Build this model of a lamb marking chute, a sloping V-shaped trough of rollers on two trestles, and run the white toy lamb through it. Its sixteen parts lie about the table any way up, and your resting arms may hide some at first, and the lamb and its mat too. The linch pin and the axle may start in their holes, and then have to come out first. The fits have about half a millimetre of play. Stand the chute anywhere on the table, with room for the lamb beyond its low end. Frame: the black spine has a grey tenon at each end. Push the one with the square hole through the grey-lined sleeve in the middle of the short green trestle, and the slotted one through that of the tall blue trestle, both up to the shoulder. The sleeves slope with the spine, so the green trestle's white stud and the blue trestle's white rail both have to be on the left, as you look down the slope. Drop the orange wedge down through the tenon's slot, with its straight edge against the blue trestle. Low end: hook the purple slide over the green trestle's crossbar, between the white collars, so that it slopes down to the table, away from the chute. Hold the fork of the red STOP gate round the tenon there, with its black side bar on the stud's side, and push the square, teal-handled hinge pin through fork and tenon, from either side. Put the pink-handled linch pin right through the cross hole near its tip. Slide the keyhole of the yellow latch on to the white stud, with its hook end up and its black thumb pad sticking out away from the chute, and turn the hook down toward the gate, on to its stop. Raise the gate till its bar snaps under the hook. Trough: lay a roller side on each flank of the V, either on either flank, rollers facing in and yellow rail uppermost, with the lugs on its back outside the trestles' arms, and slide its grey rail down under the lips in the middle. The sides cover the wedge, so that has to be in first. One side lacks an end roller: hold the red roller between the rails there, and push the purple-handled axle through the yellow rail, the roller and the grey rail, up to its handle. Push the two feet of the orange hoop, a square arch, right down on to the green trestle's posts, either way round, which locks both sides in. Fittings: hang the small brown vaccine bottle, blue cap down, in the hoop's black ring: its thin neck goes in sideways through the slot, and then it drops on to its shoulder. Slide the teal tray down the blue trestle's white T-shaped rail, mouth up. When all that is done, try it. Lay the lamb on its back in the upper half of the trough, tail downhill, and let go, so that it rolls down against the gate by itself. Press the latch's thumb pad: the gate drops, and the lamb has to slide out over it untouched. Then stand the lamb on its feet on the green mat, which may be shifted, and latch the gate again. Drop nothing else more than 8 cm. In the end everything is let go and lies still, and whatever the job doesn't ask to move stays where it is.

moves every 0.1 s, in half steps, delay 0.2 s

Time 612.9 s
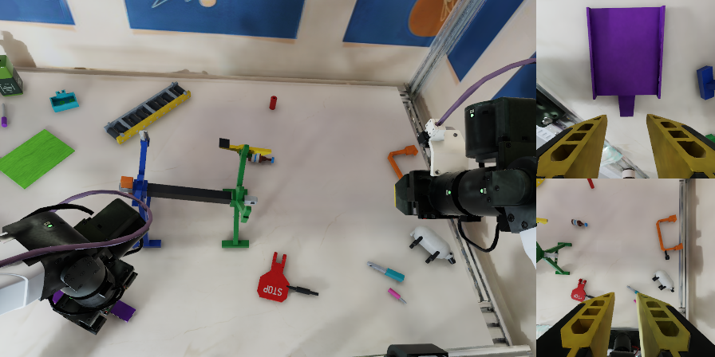C557 R574617320496589546600500508026 L453663286500600501543499590047

L500516502502500500500
L502530508
L504536511504500497500
L507528515
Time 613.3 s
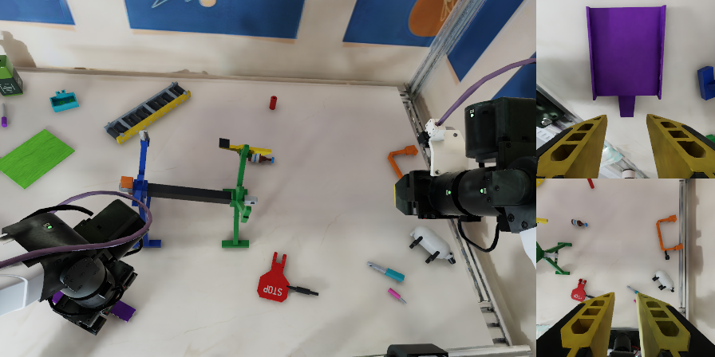C557 R574617320496589546600500508026 L452665286500600501543499590047

L505526513
L503524507
L501526504
L498526502496500501500
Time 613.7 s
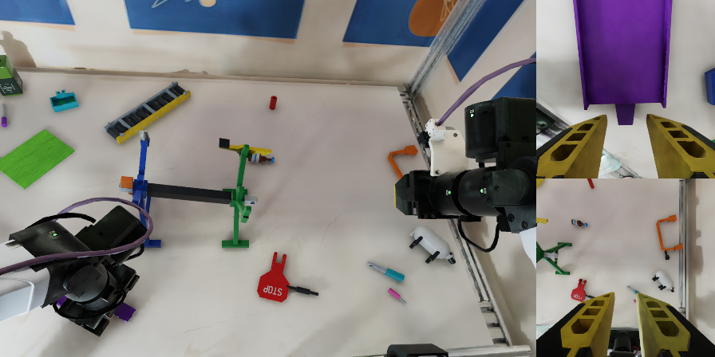C557 R574617320496589546600500508026 L453668287501600503543497590047

L498524502
L498522502
L498520498496500503500
L498516500
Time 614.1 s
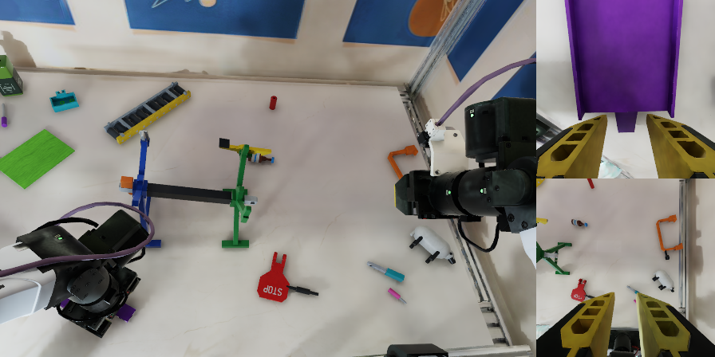C557 R574617320496589546600500508026 L453671287501600502542498591047

L498512500
L498508500
L498508500
L498508500
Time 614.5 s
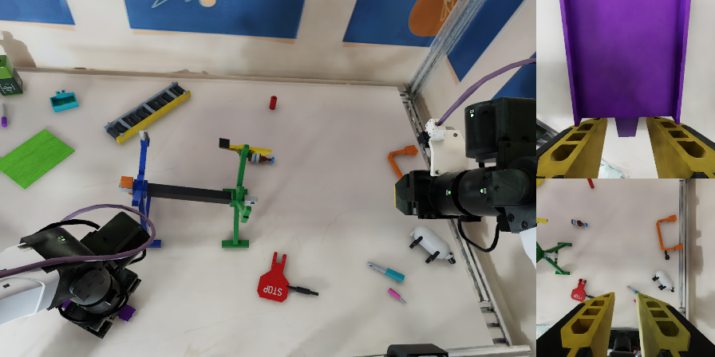C557 R574617320496589546600500508026 L453672287501600502542498591047

L498508500
L498506500
hold
hold
